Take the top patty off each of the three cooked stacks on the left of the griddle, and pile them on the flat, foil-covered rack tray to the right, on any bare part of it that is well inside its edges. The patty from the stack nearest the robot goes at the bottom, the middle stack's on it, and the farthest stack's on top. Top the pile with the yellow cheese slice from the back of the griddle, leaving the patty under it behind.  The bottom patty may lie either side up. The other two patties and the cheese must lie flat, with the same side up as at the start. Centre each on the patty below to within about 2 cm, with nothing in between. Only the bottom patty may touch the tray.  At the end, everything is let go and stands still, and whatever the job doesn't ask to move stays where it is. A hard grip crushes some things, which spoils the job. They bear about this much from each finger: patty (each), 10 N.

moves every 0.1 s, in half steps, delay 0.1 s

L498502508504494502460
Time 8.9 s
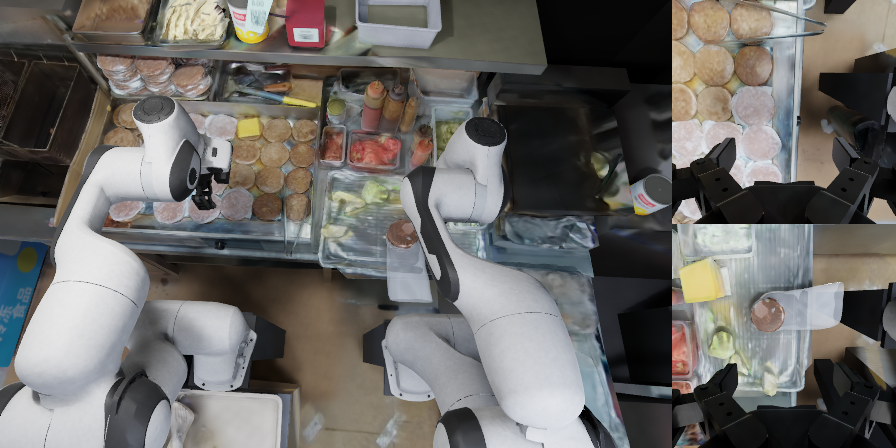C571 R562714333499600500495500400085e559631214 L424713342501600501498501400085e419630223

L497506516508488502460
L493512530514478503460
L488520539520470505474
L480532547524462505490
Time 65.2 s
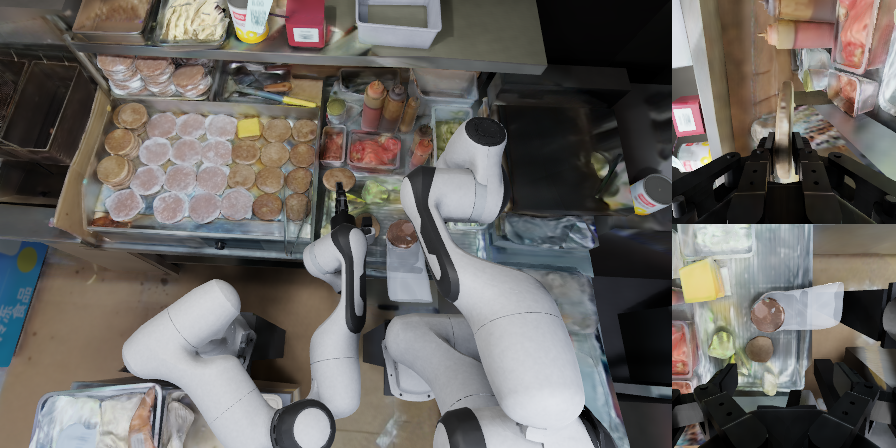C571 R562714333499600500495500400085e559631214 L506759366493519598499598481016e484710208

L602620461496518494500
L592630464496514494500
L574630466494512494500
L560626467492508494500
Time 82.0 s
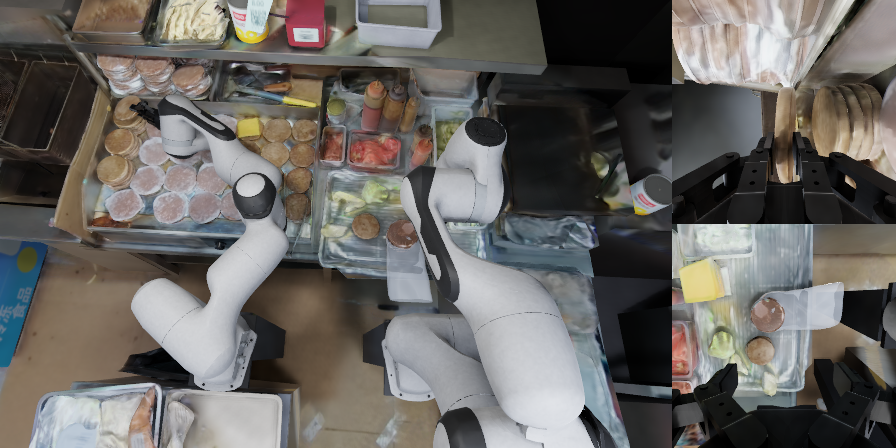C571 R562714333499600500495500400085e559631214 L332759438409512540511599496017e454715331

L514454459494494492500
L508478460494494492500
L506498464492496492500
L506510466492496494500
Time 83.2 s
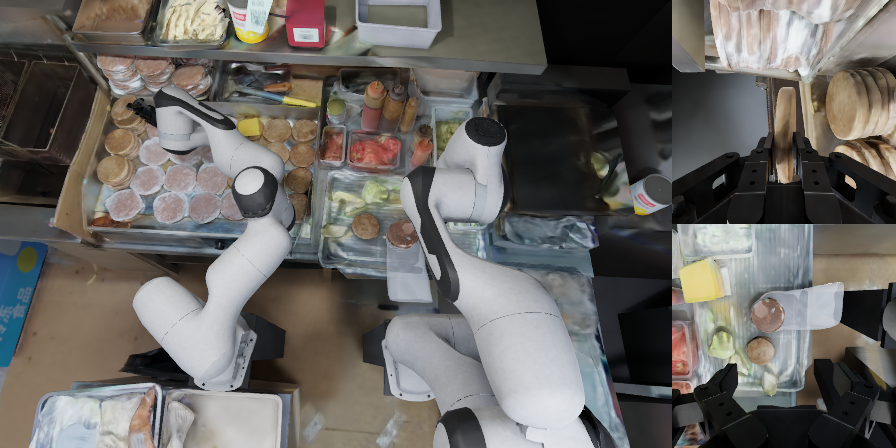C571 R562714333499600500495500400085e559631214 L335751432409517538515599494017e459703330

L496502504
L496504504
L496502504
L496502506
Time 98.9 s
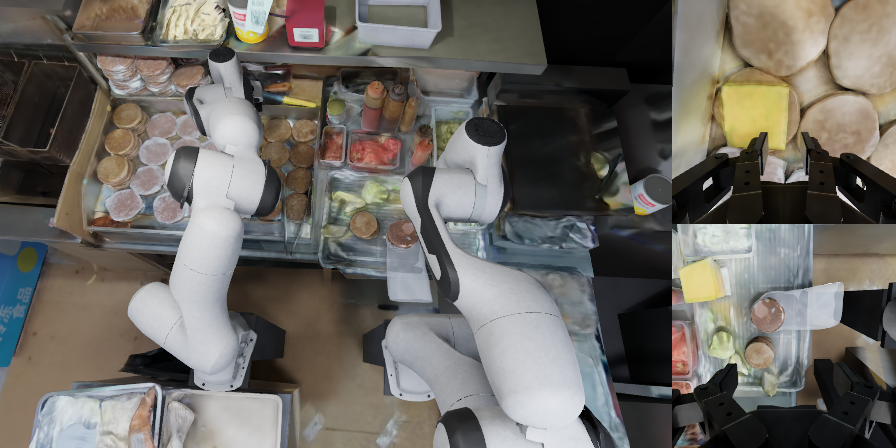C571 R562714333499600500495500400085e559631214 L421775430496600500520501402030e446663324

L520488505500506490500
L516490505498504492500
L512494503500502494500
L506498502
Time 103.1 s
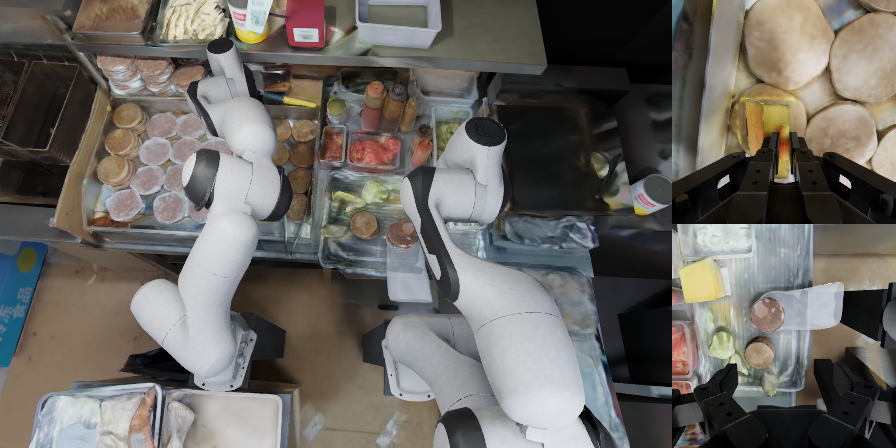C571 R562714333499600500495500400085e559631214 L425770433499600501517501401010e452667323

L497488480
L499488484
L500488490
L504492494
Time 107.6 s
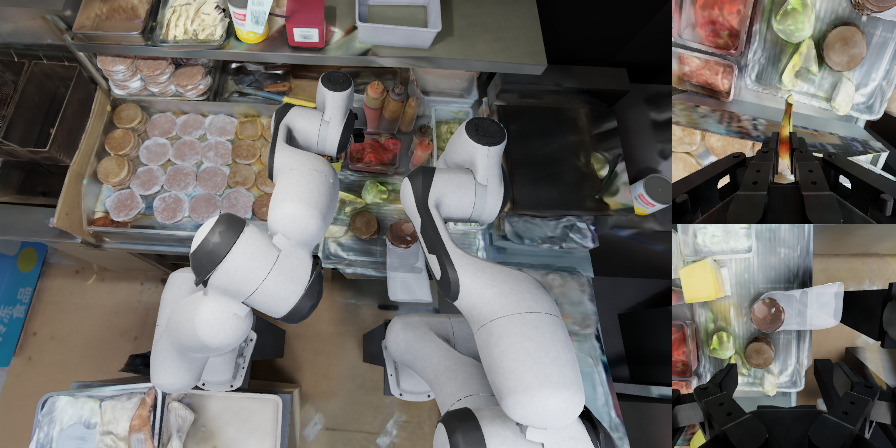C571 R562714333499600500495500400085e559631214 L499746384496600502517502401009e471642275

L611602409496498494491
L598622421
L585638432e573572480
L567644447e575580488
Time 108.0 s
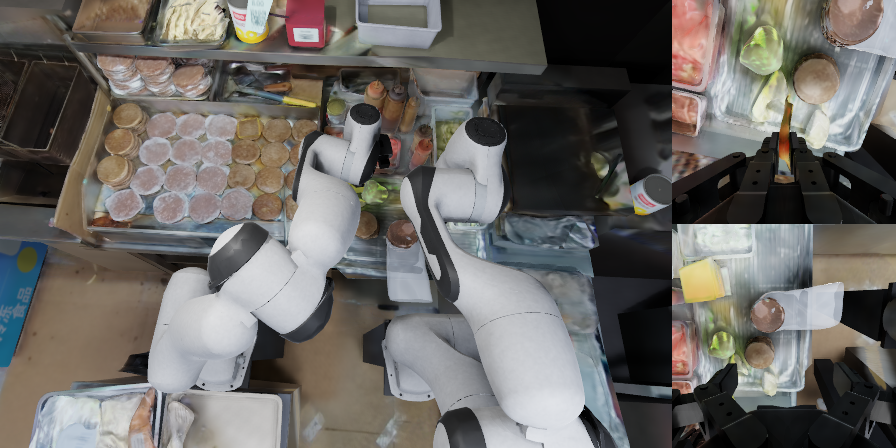C571 R562714333499600500495500400085e559631214 L517759371499600501517501401009e476646271

L552644462
L539626476
L531608485
L522582493
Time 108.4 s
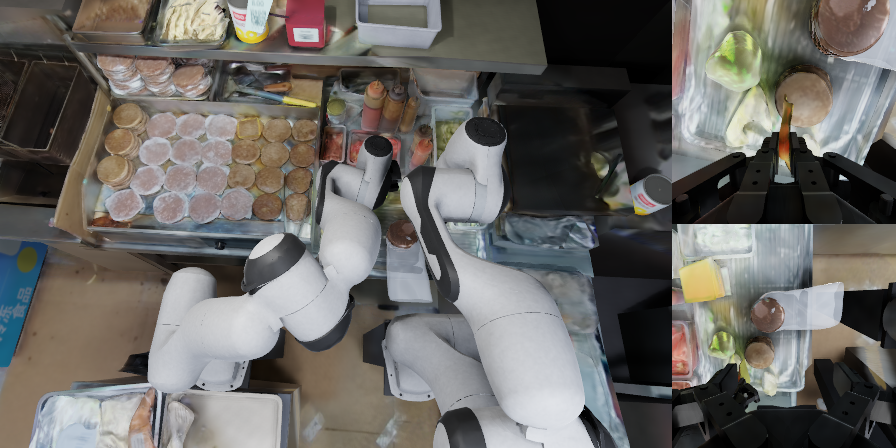C571 R562714333499600500495500400085e559631214 L524779364497600501518502402009e485656269

L518560497496500494491
L516536499496500492491
L514518499496500492491
L512508497496502492491
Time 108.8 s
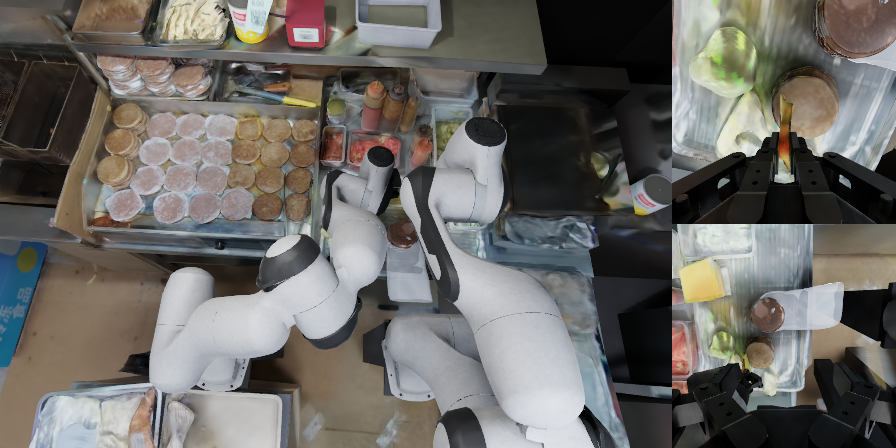C571 R562714333499600500495500400085e559631214 L526788364496600502518502402009e489662270

L512506495496502492491
L510506492494502492491
L510508490494502492491
L508506492496502494491
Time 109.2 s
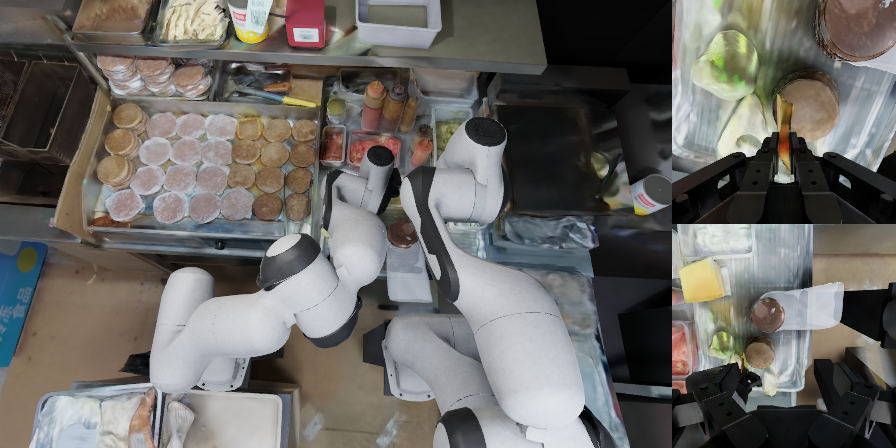C571 R562714333499600500495500400085e559631214 L526788365498600501518502402009e489663271

L504504494
L504500496
L502498498
hold
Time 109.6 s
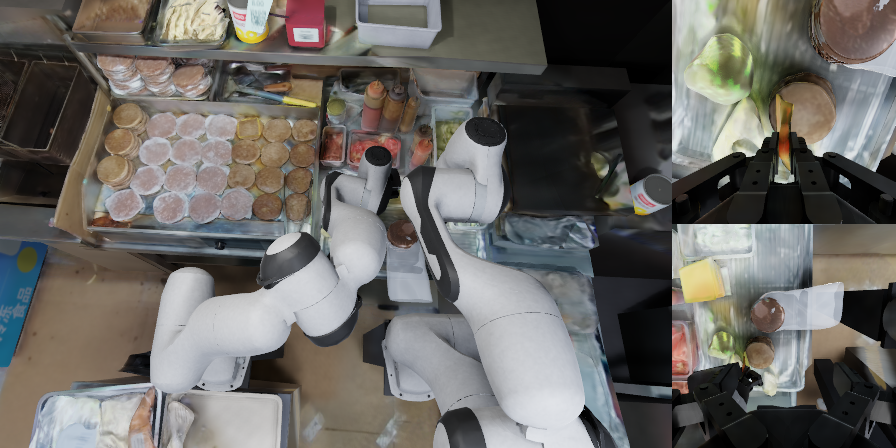C571 R562714333499600500495500400085e559631214 L527789364499600500518500402009e489663272

hold
hold
hold
hold
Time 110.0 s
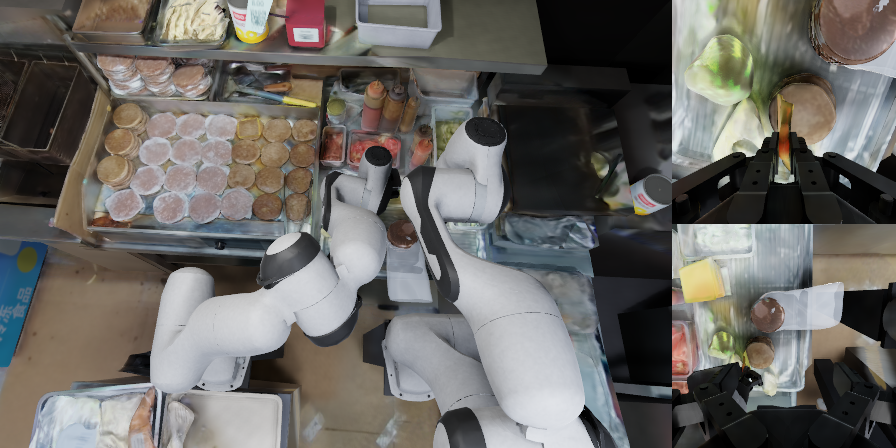C571 R562714333499600500495500400085e559631214 L527789364500600500518500402009e489663272

hold
hold
hold
hold
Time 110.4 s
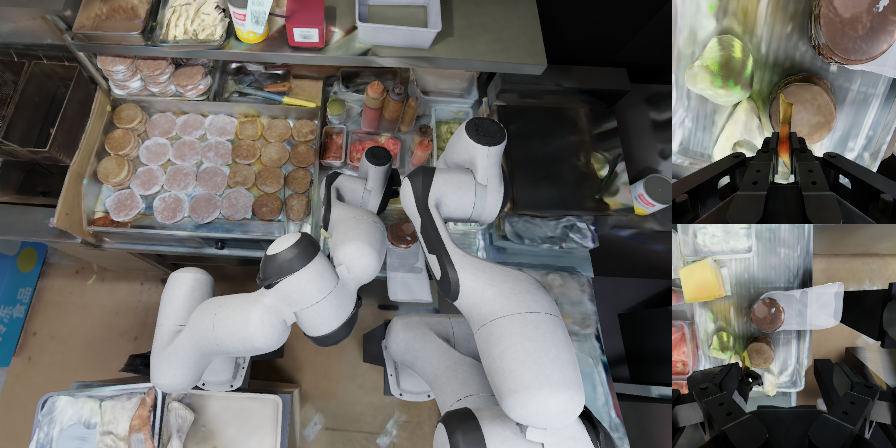C571 R562714333499600500495500400085e559631214 L527789364500600500518500402009e489663272

L500520492
L501542486
L503558474
L504568466
L500574460
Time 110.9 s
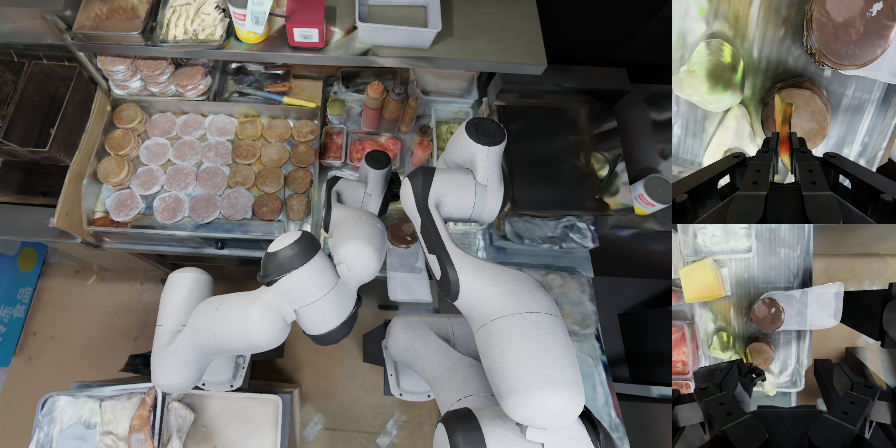C571 R562714333499600500495500400085e559631214 L529792361502600499518499402009e490664272

L496572462502500506491
L493560472504500506491
L491552478504500506491
L491544484504500506491
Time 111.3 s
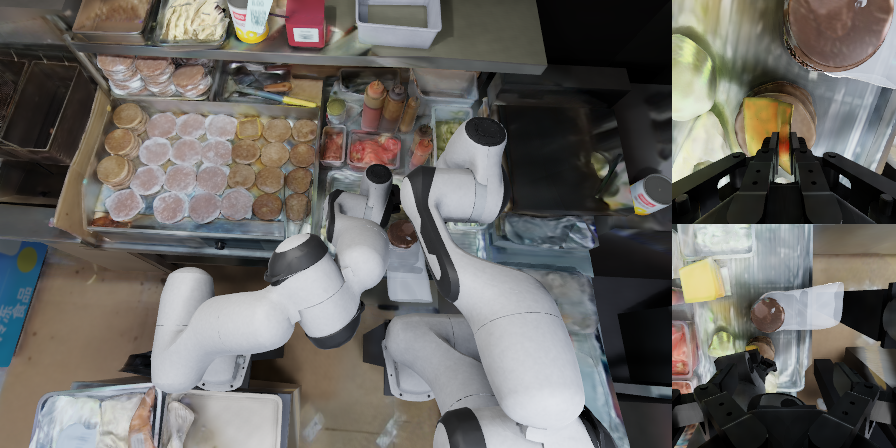C571 R562714333499600500495500400085e559631214 L531801355502600498518498402009e492667271

L491538484504500504491
L491534486504500504491
L490530490506502504491
L486528489506502506491
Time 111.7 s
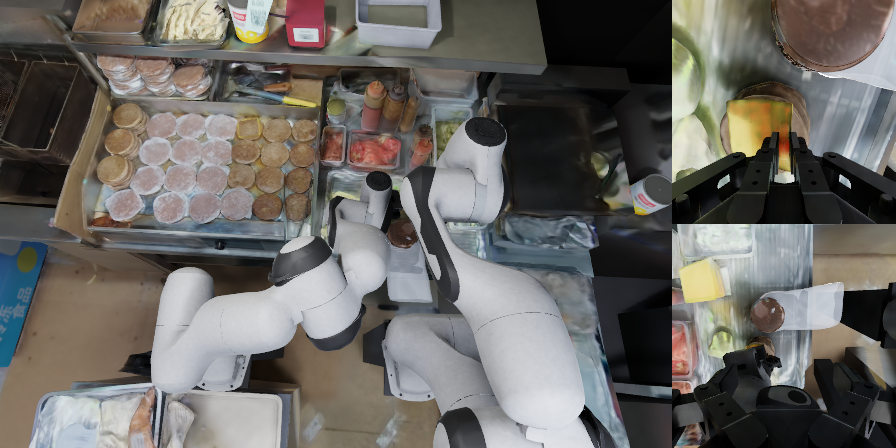C571 R562714333499600500495500400085e559631214 L531805352502600498518497402009e493669271

L484528491504502506491
L485528489504500506491
L484528491504500504491e515524477
L484522495506500504491
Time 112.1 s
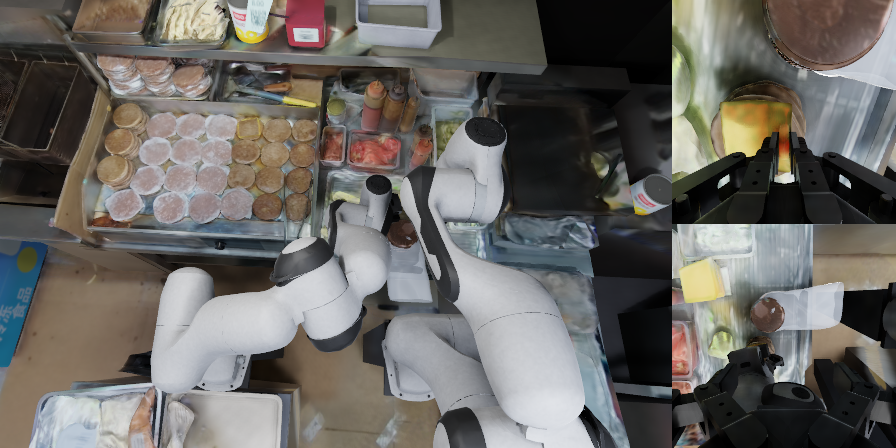C571 R562714333499600500495500400085e559631214 L531807350502600498518497402009e493670271

L484518497506502506491
L484514499506502506491
L486510501506502506491
L486508503506502506491
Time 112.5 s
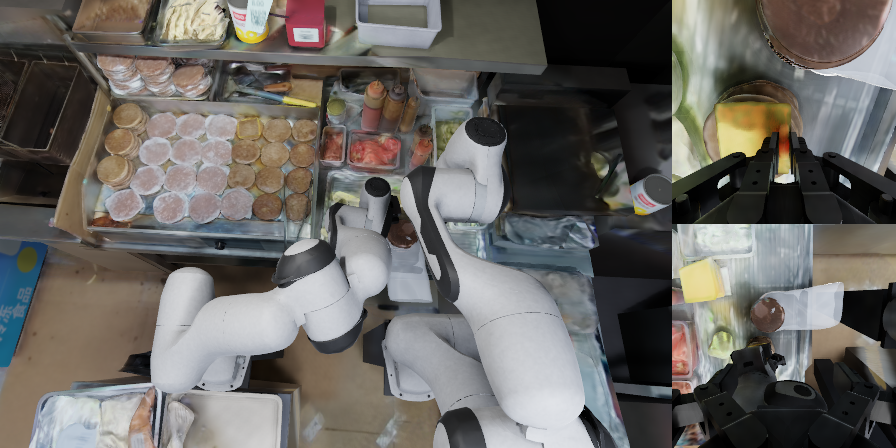C571 R562714333499600500495500400085e559631214 L531809349502600497518497402009e494671270

L486508503506500506491
L486508503506500506491
L490508504504500504491
L494506502
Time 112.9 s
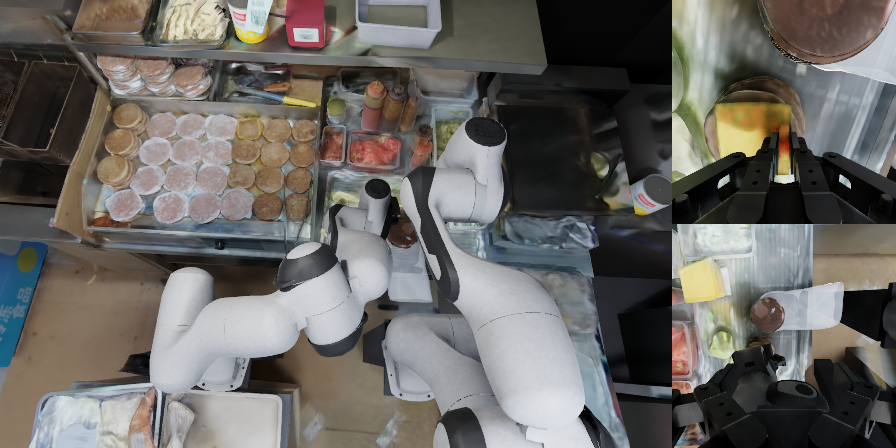C571 R562714333499600500495500400085e559631214 L530809350501600499518499402009e494672268

hold
hold
L502496502
L502496500
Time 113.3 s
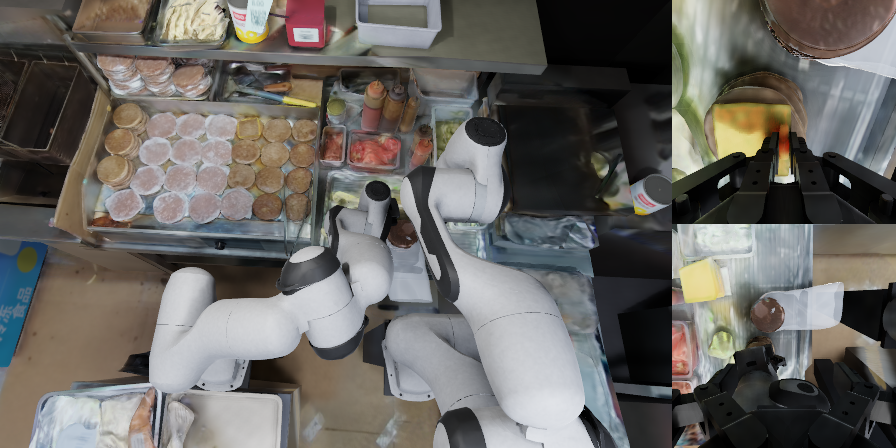C571 R562714333499600500495500400085e559631214 L529810350499600500517501402009e495673267

L504498500
L504498498
L504498498
L504498498
L504498498
L504498498
L504498498
L504498498
L504498498
L504498498
L504498498
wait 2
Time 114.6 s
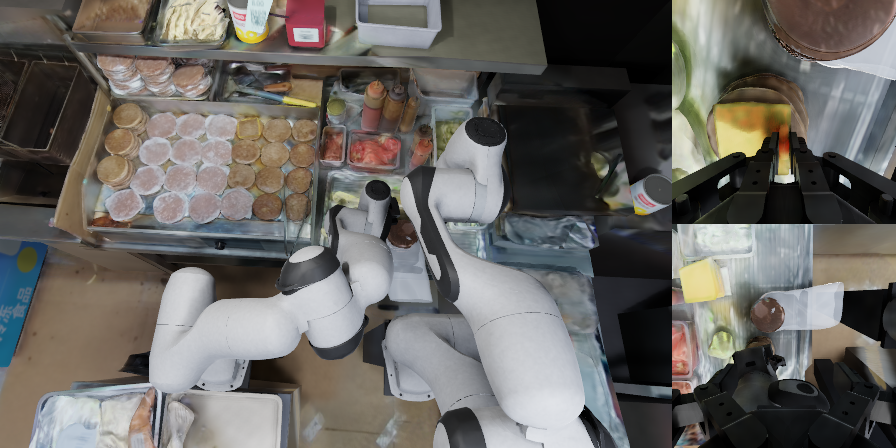C571 R562714333499600500495500400085e559631214 L529810350500600500518500402009e495673267

L500502498498500500521
L498502498500500500521
L498502500500500500521
L500502500500500500511
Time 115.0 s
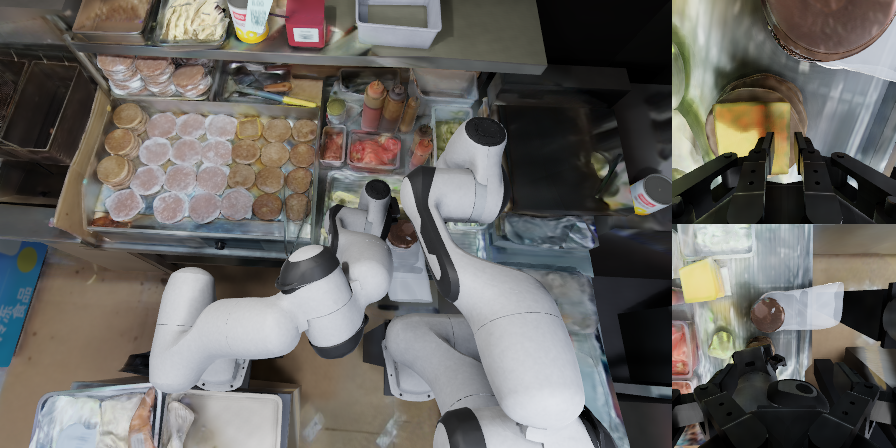C571 R562714333499600500495500400085e559631214 L529810350500600500518500402025e495672268

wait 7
L498488500
L498476500
L498448500
L496424500
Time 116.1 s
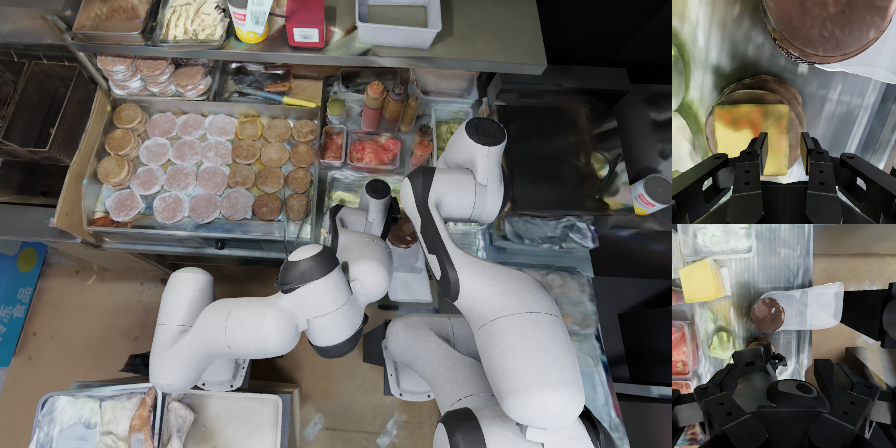C571 R562714333499600500495500400085e559631214 L530809350501600500518499402030e494671268

L490392494
L485372481
L482370463500502506500
L480378451500502506500e453418432
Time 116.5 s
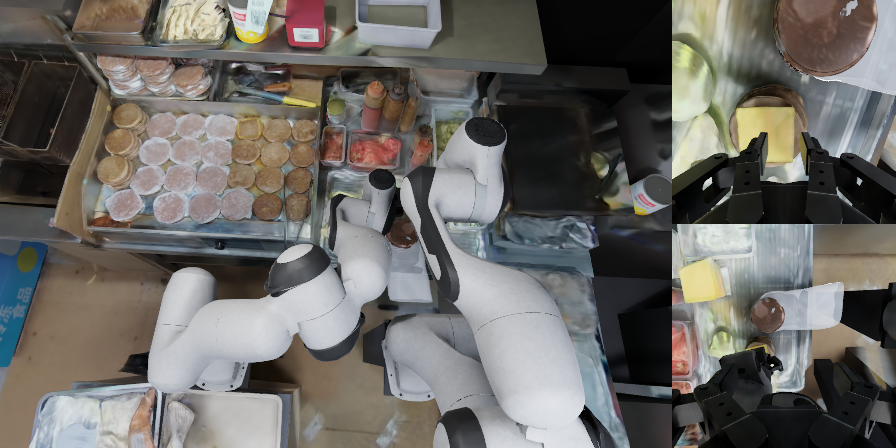C571 R562714333499600500495500400085e559631214 L533795352502600500518500402030e491664266

L478420453498500506500e467444444
L474458463500500506500
L471488479500500508500
L471502489502500510500
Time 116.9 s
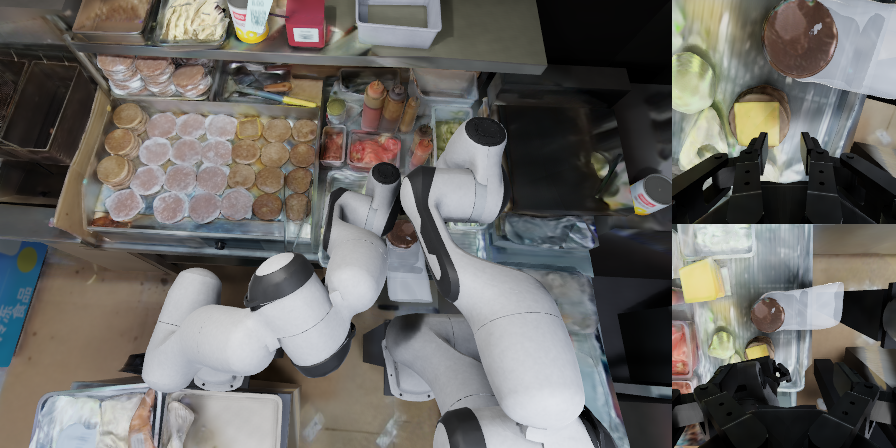C571 R562714333499600500495500400085e559631214 L534782347504600499518499402030e486656260

L472502495502500508500
L476500495502502508500
L482500495502502506500
L490498496
